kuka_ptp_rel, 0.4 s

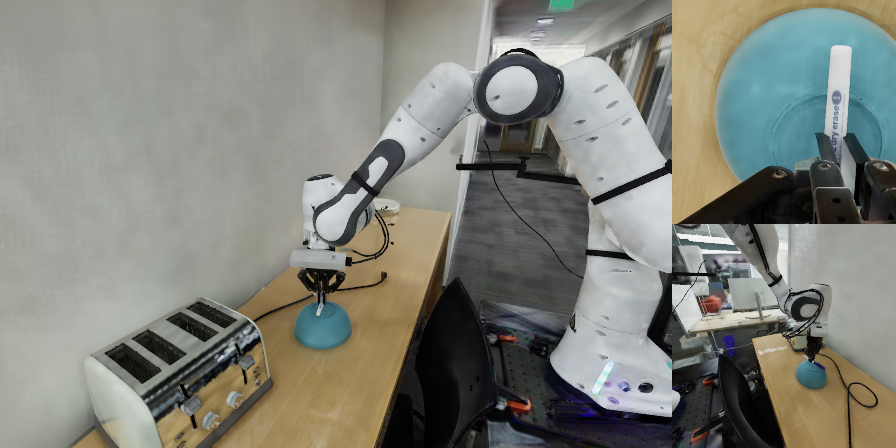R joints 2 35 -6 -110 5 145 71, 621 -41 109, -1 0 -100, 98 19 -1, 10. Camera 317 685 621, 32 -88 -34, -94 -34 0

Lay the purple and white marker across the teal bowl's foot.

PTP_REL {A1 -0.02, A2 1.31, A3 0.16, A4 0.46, A5 0.12, A6 0.87, A7 0.07}
GRIP(0.0)
